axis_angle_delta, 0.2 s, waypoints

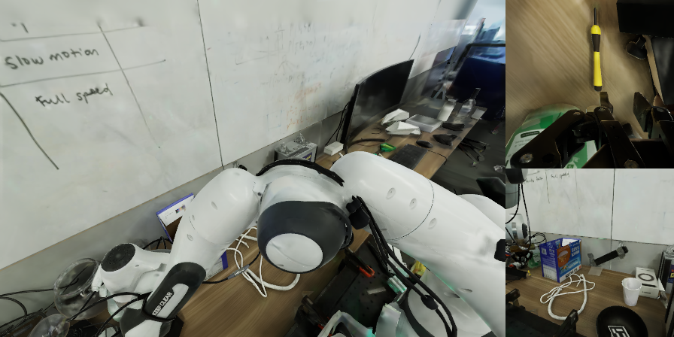R 523 528 74, 7 13 -99, -83 56 2, 26. Camera 109 394 836, 63 -49 -60, -63 -77 -3

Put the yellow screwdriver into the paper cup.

position: 0.6 -0.1 -1.1; rotation: -0.41 -0.74 -0.53 1.4; gripper: 2.6
